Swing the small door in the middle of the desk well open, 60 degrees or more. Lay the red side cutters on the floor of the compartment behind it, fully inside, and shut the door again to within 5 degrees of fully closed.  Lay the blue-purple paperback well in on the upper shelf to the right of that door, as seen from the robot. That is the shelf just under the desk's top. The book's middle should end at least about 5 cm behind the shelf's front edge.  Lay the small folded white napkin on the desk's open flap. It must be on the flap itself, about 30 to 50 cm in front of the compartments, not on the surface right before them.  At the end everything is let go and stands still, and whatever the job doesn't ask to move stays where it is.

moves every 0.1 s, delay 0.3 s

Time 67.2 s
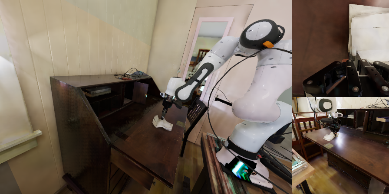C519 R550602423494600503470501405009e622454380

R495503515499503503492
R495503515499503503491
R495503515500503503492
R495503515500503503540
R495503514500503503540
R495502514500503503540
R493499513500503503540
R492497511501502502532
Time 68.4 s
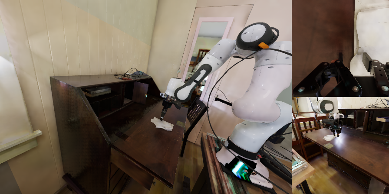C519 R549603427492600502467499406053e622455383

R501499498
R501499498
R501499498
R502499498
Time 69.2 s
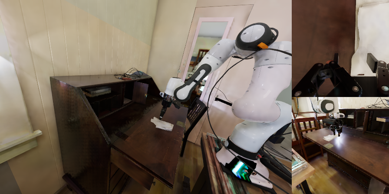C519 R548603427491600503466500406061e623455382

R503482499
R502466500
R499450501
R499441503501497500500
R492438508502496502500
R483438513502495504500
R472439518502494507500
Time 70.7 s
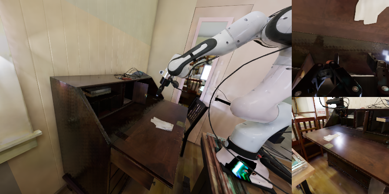C519 R528558440472595513470504405061e622448356

R443452527497491515500
R441455530497490515500
R439458533497490515500
R443466533497490513500
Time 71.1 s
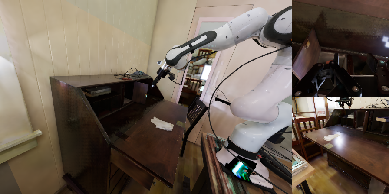C519 R515542447461590516473505404061e622448360

R447473532497491512500
R451479531497492511500e491522556
R452482531497493510500e487525554
R452483531497493510500
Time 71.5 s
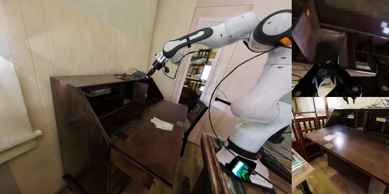C519 R500529454449585515479504402061e622451371

R454486530498493509500
R465492526497494507500
R470495525497494505500
R475496524497495504500
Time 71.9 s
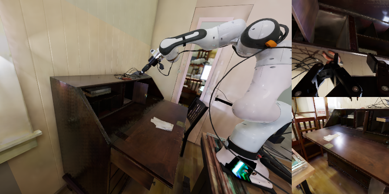C519 R487522459441580512484503401061e619455381

R477496522498495504500
R480497520498496504500
R483500518498496503500
R486502517498496502500
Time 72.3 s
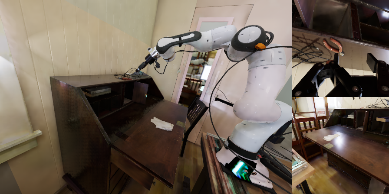C519 R480519464437577510487502401061e616460388

R488503516498497502500
R490503516498497502500
R491503516498497501500
R491503516498497501500
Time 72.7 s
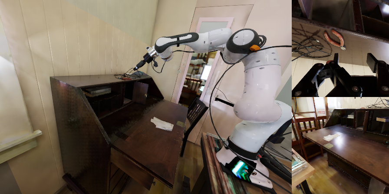C519 R476517465435575509488502401061e614462391

R494505515498497501500
R496506513498497500500
R498508512498497500500
R499508511
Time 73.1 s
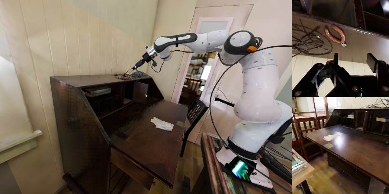C519 R473516467434574509489502401061e613464393

R500508511
R500508511
R500507510
R499505508
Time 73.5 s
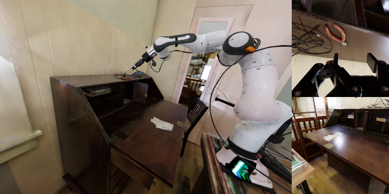C519 R473516467433574508489501401061e613465394

R498502504
hold
R499498498
R501498498
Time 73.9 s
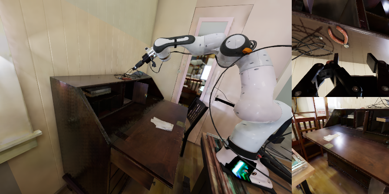C519 R473519470433574506491500400061e612467396

R502499498
R503500499
R503500499
R503500499
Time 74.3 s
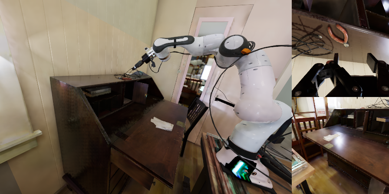C519 R472518470433574505492500400061e612468397

R503500499
R503500499
R503500499
R503500499
R503501499
R503501499
R502502499
R502502499
R502501499
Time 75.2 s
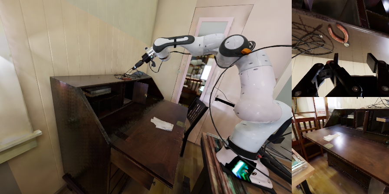C519 R472518470433574506492500400061e612467397

hold
hold
hold
hold
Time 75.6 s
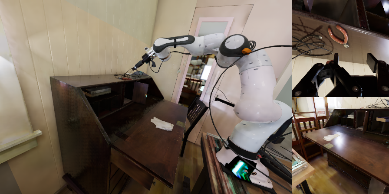C519 R473518470434575506492500400061e612467396

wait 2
R490511502500497506469
R481523505500493512469
R477527506500492514471
R472534510499490517481
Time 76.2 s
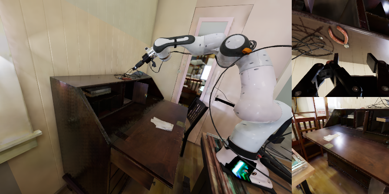C519 R473518470434575506492500400058e612468397

R470533512499490517490
R470529512500491517500
R475517511500494515500
R477511511500496512500
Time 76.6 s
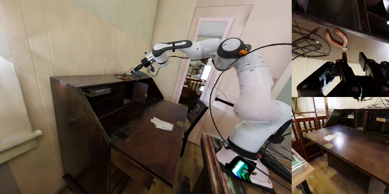C519 R469528470427568500500500400029e612473403

R479507510500497509500
R480506509500498508500
R482503509500499507500
R482504509500500506500
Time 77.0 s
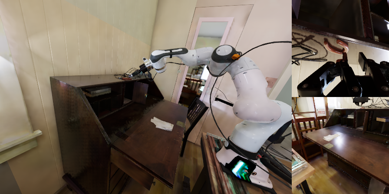C519 R465536470422562496505500400029e612480409

R483505509500500505500
R484506509501500505500
R486505509501500505500
R487506510501500505500
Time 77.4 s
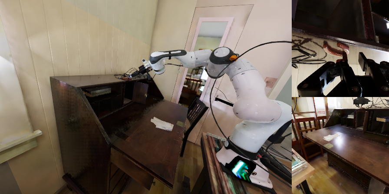C519 R463537470421561494506499400029e611482410

R487508510501500504500
R487510509501500504500
R487509509501500504500
R488509509501500504500
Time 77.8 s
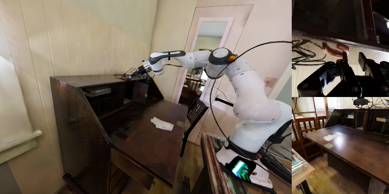C519 R462538470420560495506499400029e611483411

R489509508501500503500
R489509508501500503500
R490508508501500503500
R490508508
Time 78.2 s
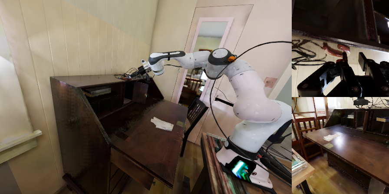C519 R461539471420560495506499400029e610484411

R491506507
R493503506
R497501504
R499501503
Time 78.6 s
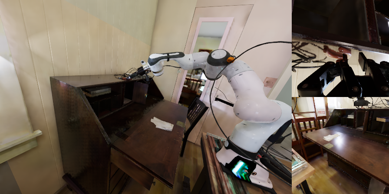C519 R460540472419558495506500400029e609486412

R501501502
R501501501
R502501501
R502501501
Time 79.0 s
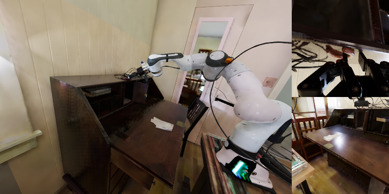C519 R458540472418557495506500400029e608487412

R502501501500500500471
R502501501500500500471
R502501501500500499474
R502502500500500499483
R502502499499500499489
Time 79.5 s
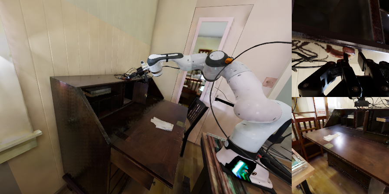C519 R458540473418557495506500400017e608488413

R502501499499500499490
R502501499499500499490
R502501499
R502501499
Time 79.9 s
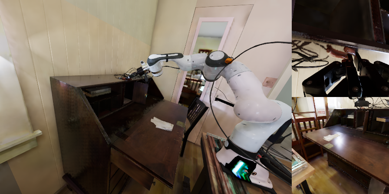C519 R458540473418557495506500400011e609487412

R502501499
R502501499
R502501499
R502501499
R502501499
R502501499
R502501499
R502501499
R502501499
R502501499
R509490495
R516479491
R528473486499504498490
R539467479499507497490
R537468475500507497490
R542476469500512495490
R545486466499517493490
R542493467499517493490
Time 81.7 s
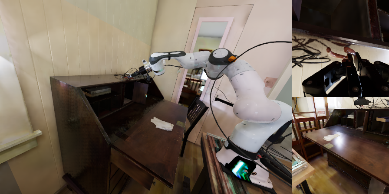C519 R465535472418557498502499400011e613481410

R547496466499519492490
R550496466500521492490
R546496469500519493490
R545507472501519493490
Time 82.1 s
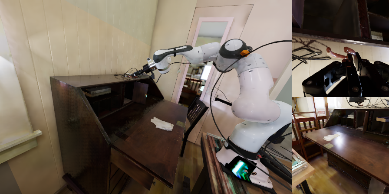C519 R474533467421561508488498401011e619469401

R543517476500519493490
R539523480500518494490
R530530488501515495490
R520534493501512497490
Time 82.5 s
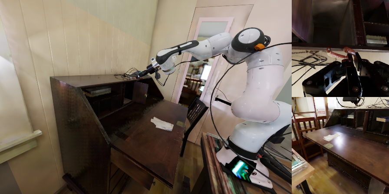C519 R486535462428566521471498404011e620459390

R512537496501510498490
R505527495501506499490
R498528496501504501490
R493531498501503502490
